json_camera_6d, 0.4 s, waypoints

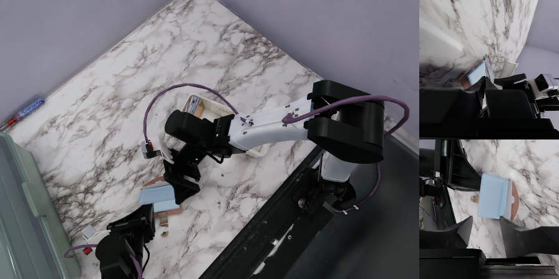R -90 132 695, -63 71 32, -26 -57 78, 64. L -166 177 694, -16 -58 80, -12 -79 -60, 0. Camera 752, 0 -31 -95
{"right": {"position": [-0.090, 0.132, 0.695], "rotation": [-0.735, -0.403, -0.545, -0.261, -0.574, 0.776], "gripper": 0.064}, "left": {"position": [-0.166, 0.177, 0.694], "rotation": [-0.980, 0.189, -0.061, -0.116, -0.793, -0.599], "gripper": 0.000}}

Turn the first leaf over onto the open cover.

{"right": {"position": [-0.063, 0.107, 0.665], "rotation": [-0.726, -0.407, -0.554, -0.264, -0.578, 0.772], "gripper": 0.064}, "left": {"position": [-0.171, 0.147, 0.687], "rotation": [-0.978, 0.198, -0.065, -0.134, -0.837, -0.530], "gripper": 0.000}}
